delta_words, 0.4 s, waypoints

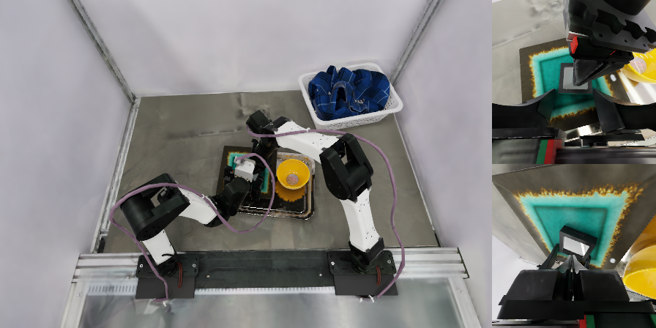R -25 882 478, -34 94 6, 91 35 -22, 1. L -43 904 455, 30 41 86, 94 2 -34, 82. Camera 938, -5 86 50, 100 5 0

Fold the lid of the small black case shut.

R right 47 up 58 near 8 tipaway 6 ccw 4 tipright 9 open 25 L left 2 up 16 near 11 tipright 1 open 1
